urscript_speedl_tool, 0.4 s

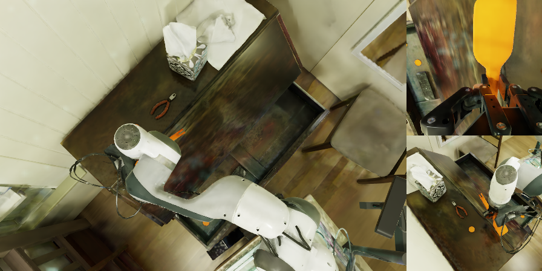R -200 1119 133, -1 100 0, -58 0 81, 20. Camera 1576, 0 98 18, 100 0 0

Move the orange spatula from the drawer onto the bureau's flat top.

speedl(in_tool([0.092, 0.104, -0.001, 0.00, 0.00, 0.00]), a=5)
rq_move(255)
